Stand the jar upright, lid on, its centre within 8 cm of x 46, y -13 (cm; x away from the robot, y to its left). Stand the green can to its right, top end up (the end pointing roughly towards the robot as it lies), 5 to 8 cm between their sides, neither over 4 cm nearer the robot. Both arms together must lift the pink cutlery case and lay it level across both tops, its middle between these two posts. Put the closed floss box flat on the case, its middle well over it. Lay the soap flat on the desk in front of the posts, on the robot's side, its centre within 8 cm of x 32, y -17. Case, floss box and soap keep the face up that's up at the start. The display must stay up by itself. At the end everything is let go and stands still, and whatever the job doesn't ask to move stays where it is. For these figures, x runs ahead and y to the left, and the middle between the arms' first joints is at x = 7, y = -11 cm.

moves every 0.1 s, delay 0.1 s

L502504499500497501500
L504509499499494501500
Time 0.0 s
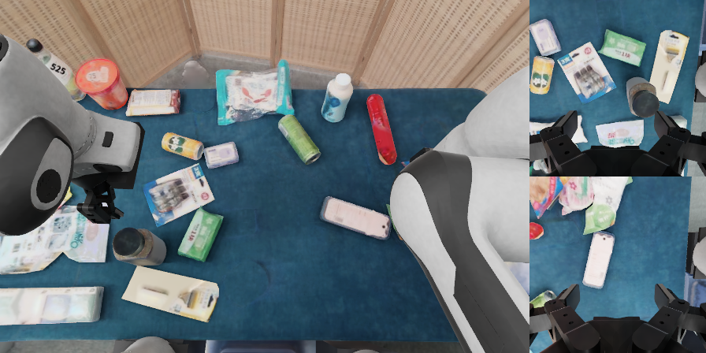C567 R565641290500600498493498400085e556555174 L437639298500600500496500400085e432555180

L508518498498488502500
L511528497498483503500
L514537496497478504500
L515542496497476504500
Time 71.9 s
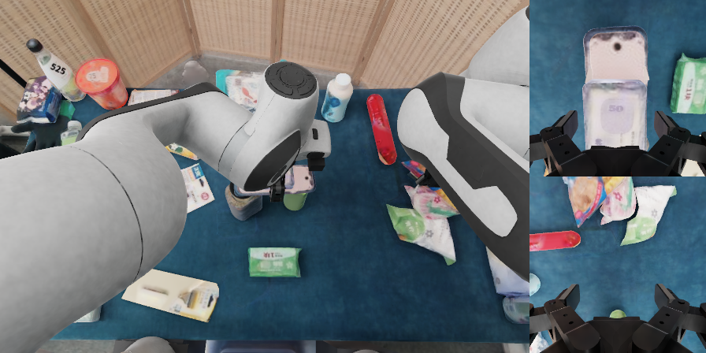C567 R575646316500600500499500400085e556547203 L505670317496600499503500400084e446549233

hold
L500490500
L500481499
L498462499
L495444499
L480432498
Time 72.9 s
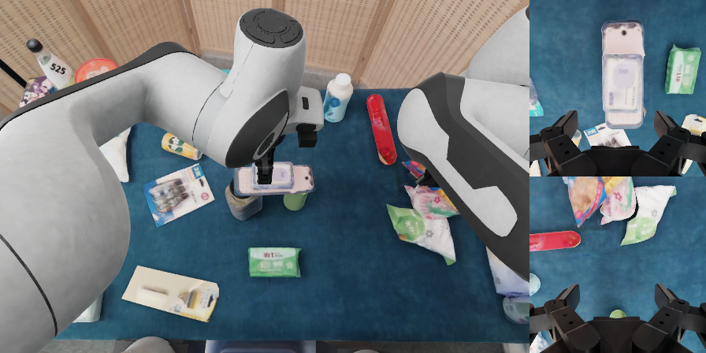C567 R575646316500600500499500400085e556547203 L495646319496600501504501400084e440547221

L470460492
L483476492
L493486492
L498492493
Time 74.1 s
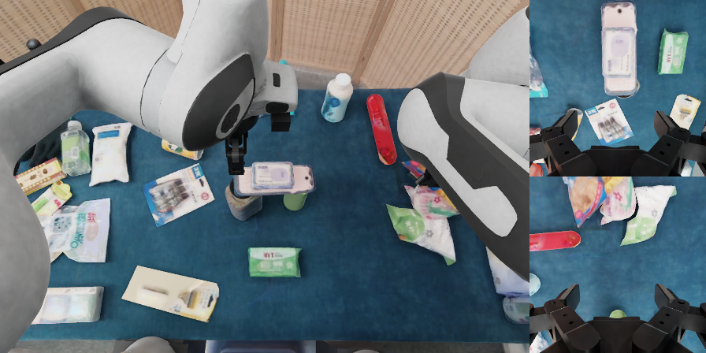C567 R575646316500600500499500400085e556547203 L488636318496600499503499400084e436547214

hold
hold
hold
hold
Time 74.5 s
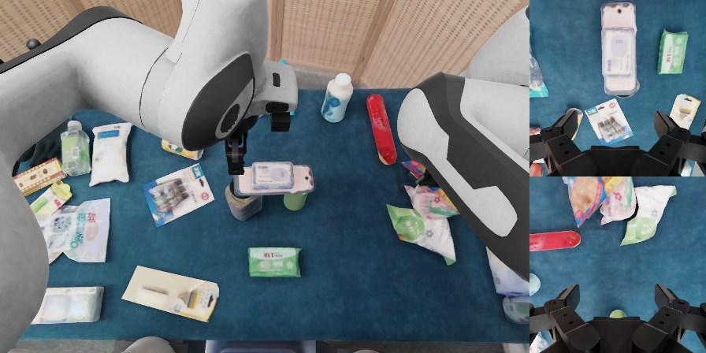C567 R575646316500600500499500400085e556547203 L488636318496600499503499400084e436547214

hold
hold
hold
hold
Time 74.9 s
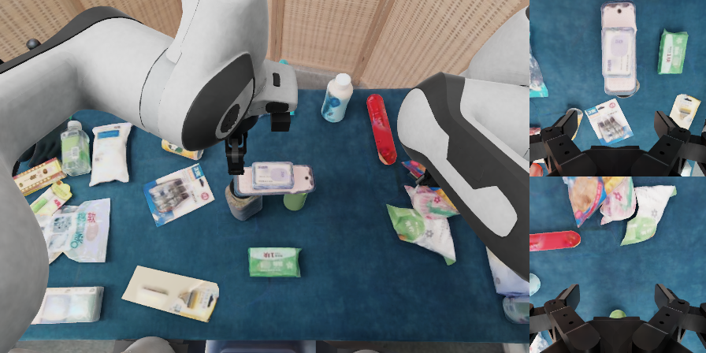C567 R575646316500600500499500400085e556547203 L488636318496600499503499400084e436547214

hold
hold
hold
hold
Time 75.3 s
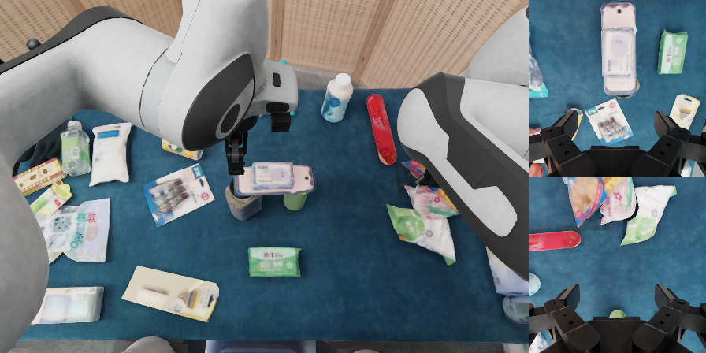C567 R575646316500600500499500400085e556547203 L488636317496600499503499400084e436547214

done
